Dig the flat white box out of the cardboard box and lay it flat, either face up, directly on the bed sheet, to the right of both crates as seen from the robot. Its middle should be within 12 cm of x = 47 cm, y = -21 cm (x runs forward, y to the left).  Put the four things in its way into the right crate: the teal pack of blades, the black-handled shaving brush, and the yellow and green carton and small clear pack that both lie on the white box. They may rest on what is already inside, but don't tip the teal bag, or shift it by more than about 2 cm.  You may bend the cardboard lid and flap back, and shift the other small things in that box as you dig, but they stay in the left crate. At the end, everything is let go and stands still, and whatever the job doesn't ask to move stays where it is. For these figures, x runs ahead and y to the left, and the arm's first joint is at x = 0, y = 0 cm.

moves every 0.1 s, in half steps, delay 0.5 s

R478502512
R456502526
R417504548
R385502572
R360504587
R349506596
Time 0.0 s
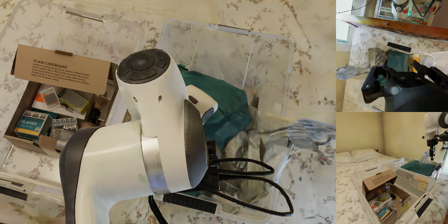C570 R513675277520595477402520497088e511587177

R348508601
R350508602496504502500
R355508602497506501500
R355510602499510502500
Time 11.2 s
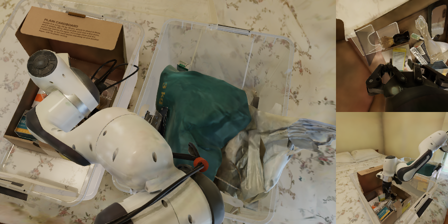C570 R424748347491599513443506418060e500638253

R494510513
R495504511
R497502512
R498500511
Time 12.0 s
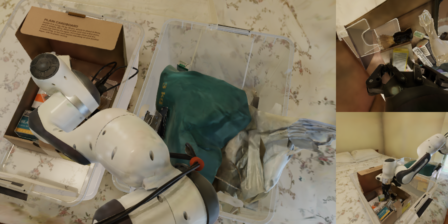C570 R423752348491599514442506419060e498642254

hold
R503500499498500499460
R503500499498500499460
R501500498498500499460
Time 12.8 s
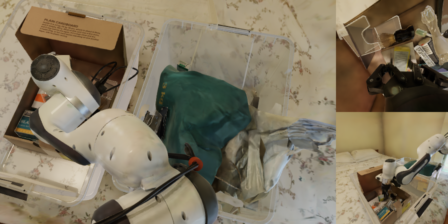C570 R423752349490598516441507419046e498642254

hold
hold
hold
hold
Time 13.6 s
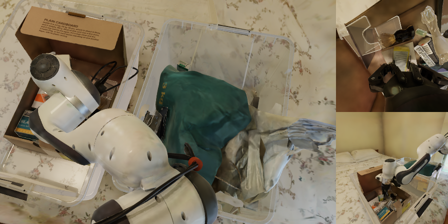C570 R423752349491598516441507420042e498642254

R502476494
R504452491
R510412485500502500490
R514376478499506502490
R525340473499514502490
R533320465499520502490
R542314458497526501490
R546316453498528499490
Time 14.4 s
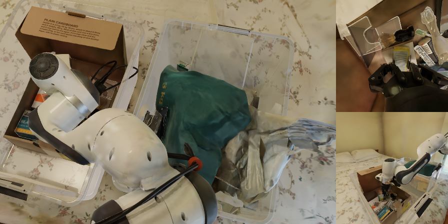C570 R423749350491598516441507420042e498639253

R549320451498530499490
R551326450498530499490
R569340443498532499490
R587350438498534499490
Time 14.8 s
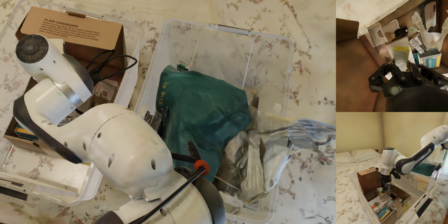C570 R424726350490598517434506425042e500629248

R619380426499546502490
R642404417499556502490
R664442405498562499490
R677472397498562499490
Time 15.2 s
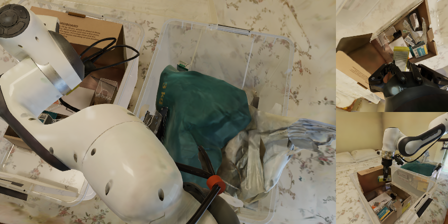C570 R429698347492598517423505436042e504615239

R682494393499560497490
R685508395501560498490
R683518399504560498490
R679526401504560498490
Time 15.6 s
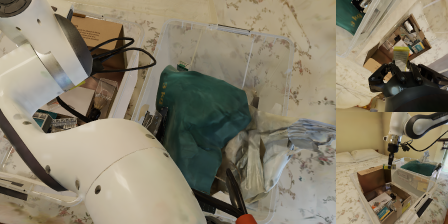C570 R445680341493598518410502456042e509603226

R653552412506554499490
R625574425506550499490
R588602441506542499490
R561620456506534499490
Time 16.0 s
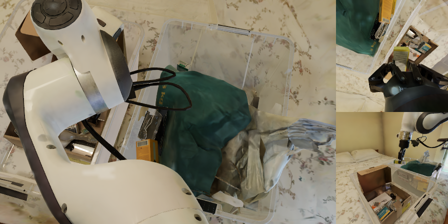C570 R469678330498599515401500484042e513593210

R541622467506528499490
R534616477504524498490
R529596486504520498490
R524578492504516498490
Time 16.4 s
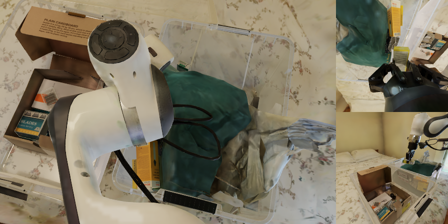C570 R488686321502599515400500509042e513589200

R521548494504510498490
R518528495504506498490
R518512495504504498490
R518508495505502496490
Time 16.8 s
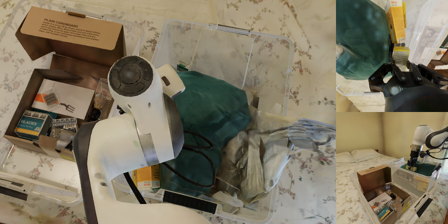C570 R491703318503599515402500521042e514590202

R518506495505502496490
R516506494504502498490
R516506491
R511504491
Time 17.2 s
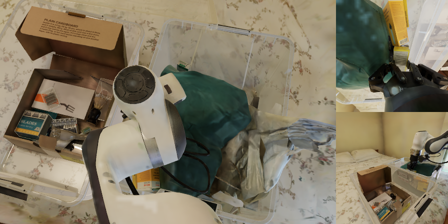C570 R491708318503599515403499524042e515591205

R507502490
R503498492
R500498493
R498496496
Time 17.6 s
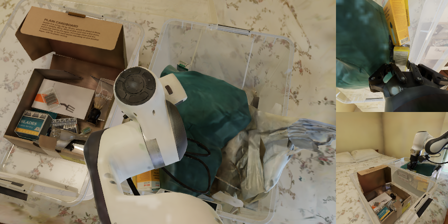C570 R493709318504599516403500525042e515591205

hold
hold
hold
hold
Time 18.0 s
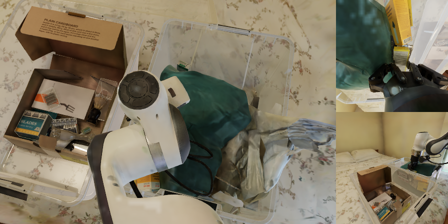C570 R494709317504599516403500525042e515591204

R499500502500500500514
R499498502500500500513
R499498502500500500512
R499498502500500500506
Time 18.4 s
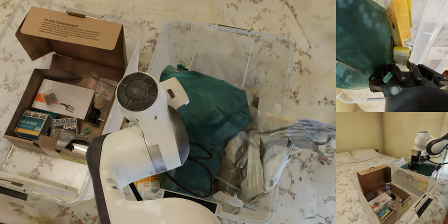C570 R494709317505599517403500525042e515590203

hold
hold
hold
hold
